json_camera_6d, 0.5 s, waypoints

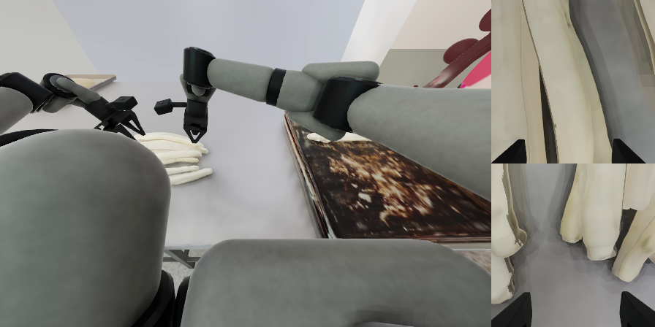R -175 -94 503, -30 67 68, -18 -74 65, 44. L -368 -91 499, 48 61 63, -9 75 -65, 42. Base. Camera 422, 0 -70 -72
{"right": {"position": [-0.175, -0.094, 0.503], "rotation": [-0.938, -0.071, -0.341, -0.180, -0.739, 0.650], "gripper": 0.044}, "left": {"position": [-0.368, -0.091, 0.499], "rotation": [0.875, -0.254, -0.413, -0.090, 0.752, -0.653], "gripper": 0.042}, "base": [0.000, 0.000, 0.000]}

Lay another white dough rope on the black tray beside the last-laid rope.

{"right": {"position": [-0.176, -0.094, 0.502], "rotation": [-0.934, -0.076, -0.349, -0.183, -0.737, 0.650], "gripper": 0.045}, "left": {"position": [-0.368, -0.091, 0.499], "rotation": [0.876, -0.253, -0.410, -0.086, 0.755, -0.650], "gripper": 0.041}, "base": [0.000, 0.024, 0.000]}
